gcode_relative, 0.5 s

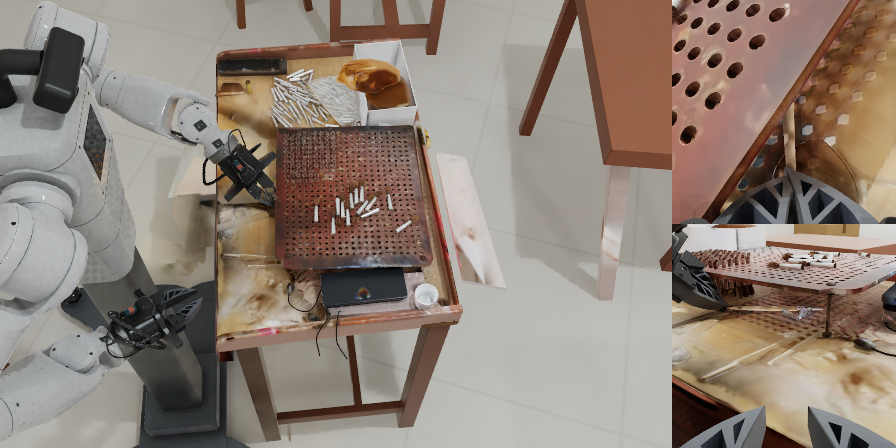R 146 -78 46, 79 58 -21, 59 -81 0, 21. L 321 162 14, 59 -41 -69, -78 -51 -37, 3. Camera 366 -681 1203, 6 55 -84, 99 -10 0

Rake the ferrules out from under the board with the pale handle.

T1 G91 G1 X0.0 Y0.0 Z0.0 A0.0 B0.0 C0.0 S20.4
T2 G91 G1 X-8.2 Y-1.6 Z-0.6 A0.1 B0.3 C-15.7 S0.0
